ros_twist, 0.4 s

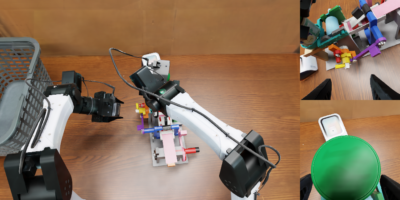R 448 -2 209, 72 -14 -68, -16 -99 3, 89. L 349 147 194, 15 -79 -60, -93 9 -36, 48. Camera 20 36 866, 48 0 -88, -2 -100 -1

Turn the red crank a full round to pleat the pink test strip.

right_twist: {linear: {x: -0.057, y: -0.013, z: 0.059}, angular: {x: 0.08, y: 0.08, z: -0.05}}
right_gripper: {position: 0.090}
left_twist: {linear: {x: 0.000, y: 0.000, z: 0.000}, angular: {x: 0.00, y: 0.00, z: 0.00}}
left_gripper: {position: 0.048}
